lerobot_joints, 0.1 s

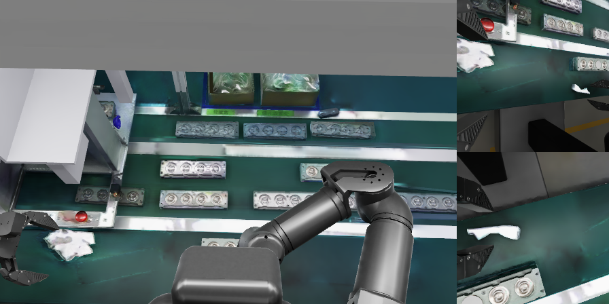R joints -82 -23 109 -140 -134 39 -69, 125 6 56, 4 17 -98, 97 -25 0, 56. L joints 88 56 82 -118 26 -8 -86, 190 422 169, 0 -50 -87, -100 0 0, 108. Camera -7 -16 1155, 45 2 -90, 4 -100 -1
{"right_j1.pos": -81.8, "right_j2.pos": -22.8, "right_j3.pos": 108.7, "right_j4.pos": -140.0, "right_j5.pos": -133.6, "right_j6.pos": 39.0, "right_j7.pos": -69.1, "right_grip.pos": 52, "left_j1.pos": 87.8, "left_j2.pos": 55.7, "left_j3.pos": 82.1, "left_j4.pos": -118.5, "left_j5.pos": 25.7, "left_j6.pos": -8.1, "left_j7.pos": -85.6, "left_grip.pos": 100}

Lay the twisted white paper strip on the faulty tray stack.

{"right_j1.pos": -81.2, "right_j2.pos": -22.8, "right_j3.pos": 109.7, "right_j4.pos": -139.2, "right_j5.pos": -131.4, "right_j6.pos": 39.2, "right_j7.pos": -67.9, "right_grip.pos": 51, "left_j1.pos": 87.8, "left_j2.pos": 55.7, "left_j3.pos": 82.1, "left_j4.pos": -118.5, "left_j5.pos": 25.7, "left_j6.pos": -8.1, "left_j7.pos": -85.6, "left_grip.pos": 100}
